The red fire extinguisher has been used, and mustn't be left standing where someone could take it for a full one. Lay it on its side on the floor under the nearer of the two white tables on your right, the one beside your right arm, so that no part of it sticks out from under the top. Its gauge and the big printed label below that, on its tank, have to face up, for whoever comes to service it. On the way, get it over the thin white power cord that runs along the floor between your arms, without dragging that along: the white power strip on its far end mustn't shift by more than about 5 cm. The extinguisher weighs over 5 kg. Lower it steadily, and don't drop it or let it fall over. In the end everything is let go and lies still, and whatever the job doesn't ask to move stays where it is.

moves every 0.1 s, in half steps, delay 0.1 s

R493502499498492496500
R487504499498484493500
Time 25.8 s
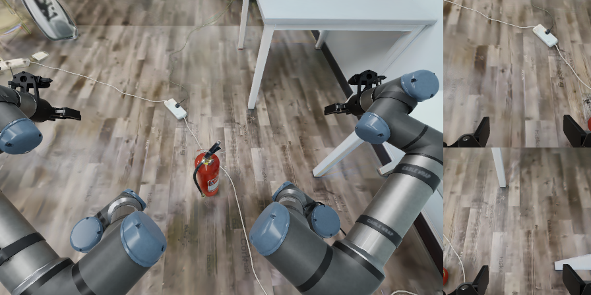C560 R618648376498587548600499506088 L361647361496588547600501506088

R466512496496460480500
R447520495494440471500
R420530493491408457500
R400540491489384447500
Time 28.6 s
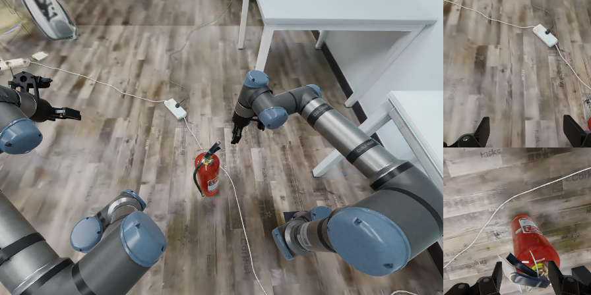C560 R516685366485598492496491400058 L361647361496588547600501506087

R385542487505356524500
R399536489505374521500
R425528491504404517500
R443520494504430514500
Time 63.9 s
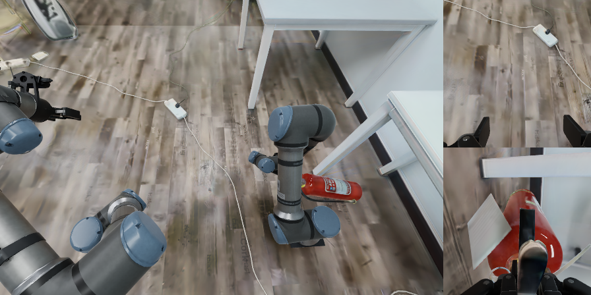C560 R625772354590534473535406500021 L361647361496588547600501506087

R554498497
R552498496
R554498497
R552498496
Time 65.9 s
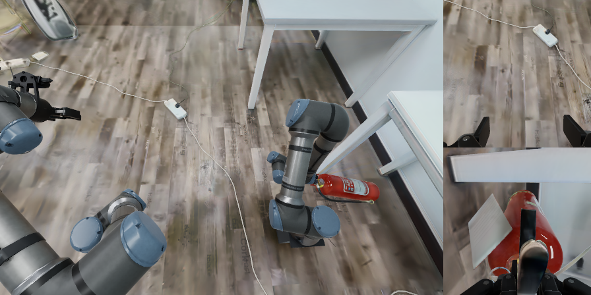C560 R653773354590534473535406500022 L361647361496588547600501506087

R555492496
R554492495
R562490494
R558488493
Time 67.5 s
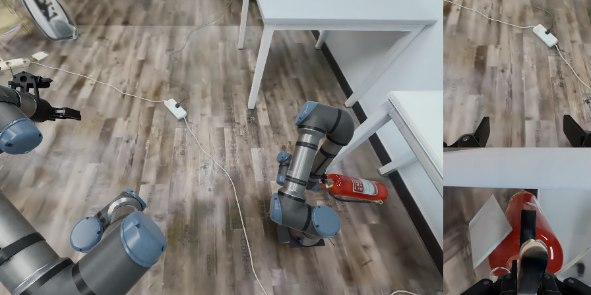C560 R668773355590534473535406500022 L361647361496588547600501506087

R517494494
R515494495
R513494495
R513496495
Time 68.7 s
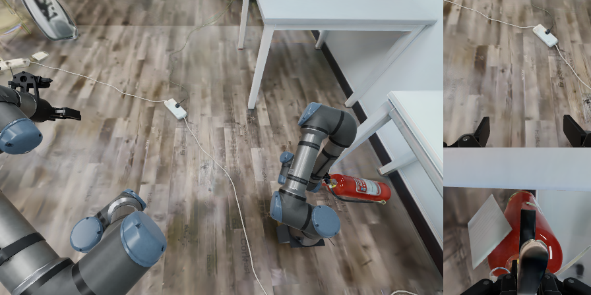C560 R672772354590534473535406500022 L361647361496588547600501506087

R503496497
R500500500
hold
hold
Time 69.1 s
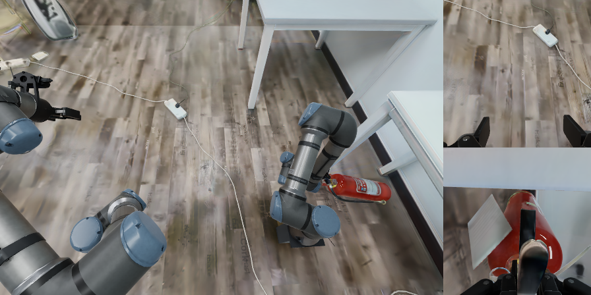C560 R672772354590533473535406500022 L361647361496588547600501506087

hold
hold
hold
hold
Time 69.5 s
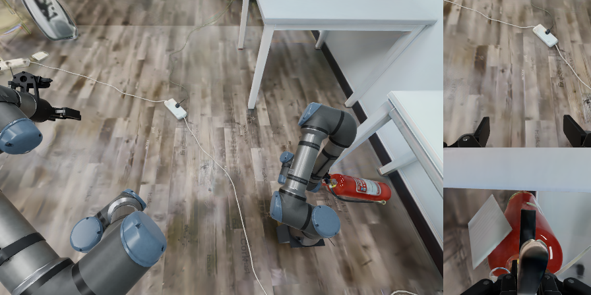C560 R672773355590533473535406500022 L361647361496588547600501506087

R500496497
R500496497
R500496497
R500496497
R500496497
R506498497
R513500498
R525508499
R533516500
R537522501
R540526501
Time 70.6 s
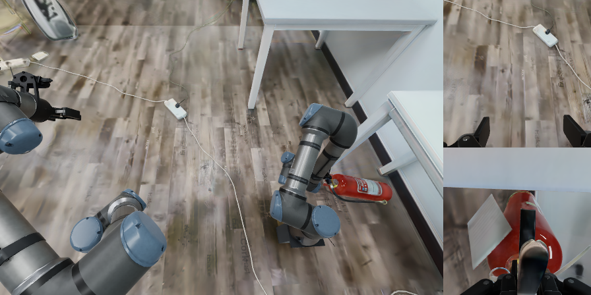C560 R674773354591533473534406501022 L361647361496588547600501506087

R543528501
R548536500
R545538501501500499490
R547542502
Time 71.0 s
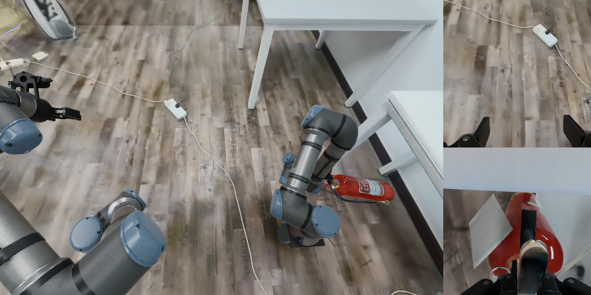C560 R677775354590533473534406501022 L361647361496588547600501506087

R555550502
R550548499501498499490
R541546499
R534544501500498497490
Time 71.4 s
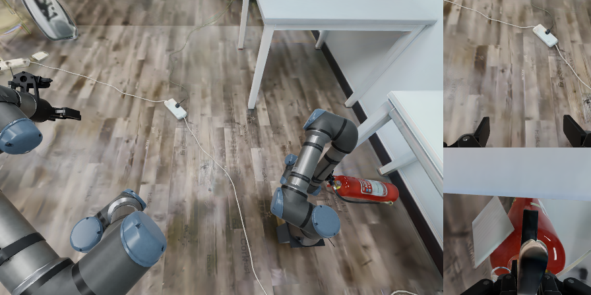C560 R683780354591532473533406500022 L361647361496588547600501506087

R531544501
R530544503
R528544501
R526546502
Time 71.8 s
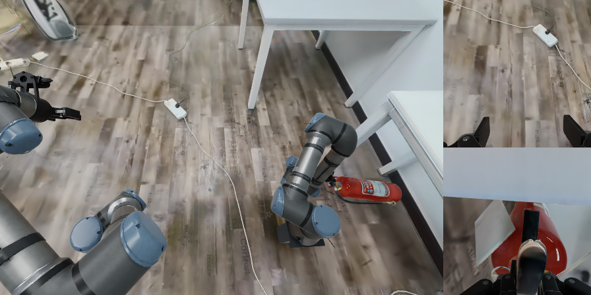C560 R686784354591531473532405501023 L361647361496588547600501506087

R526546502
R523548502
R523548502501500499490
R523546502
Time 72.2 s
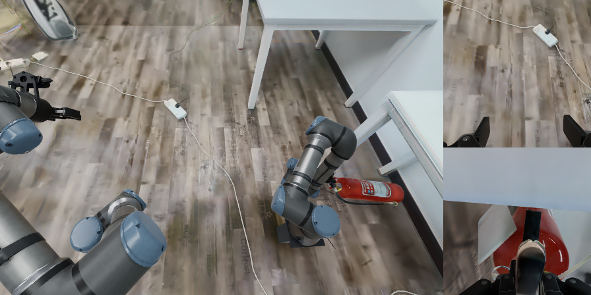C560 R690790354591530473532405501025 L361647361496588547600501506087

R520548502
R520548502
R517548502
R517546502
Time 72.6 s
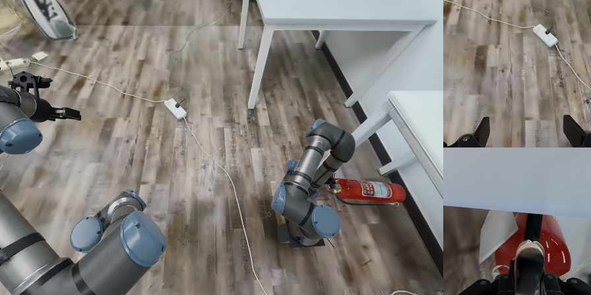C560 R692795354592530473531405500026 L361647361496588547600501506087

R517544502
R514538502
R511536502
R509532502
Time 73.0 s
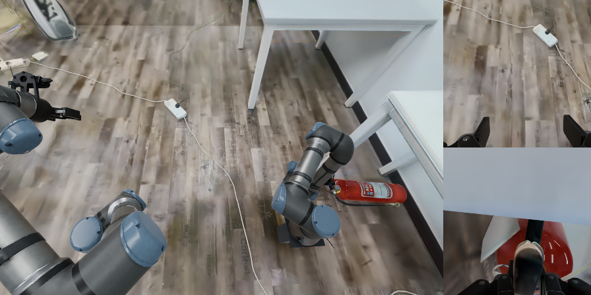C560 R694800354592530473531405500028 L361647361496588547600501506087

R509530502
R509528502
R507526504
R506524503
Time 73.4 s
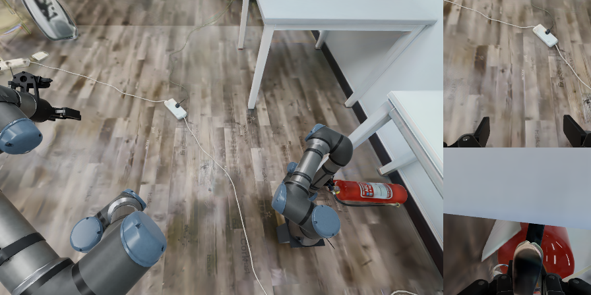C560 R695803354592530473531405500029 L361647361496588547600501506087

R506522503
R506520503
R506518503
R504518501
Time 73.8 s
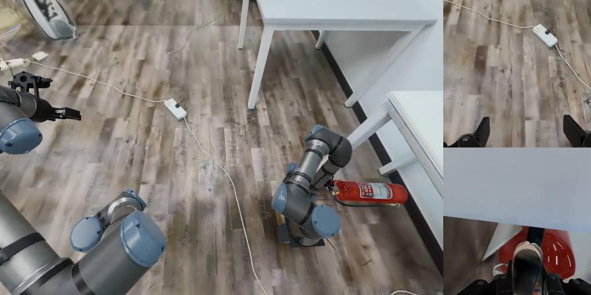C560 R696806354592530473531405500030 L361647361496588547600501506087

R503516503
R503514503
R503514503
R503512503
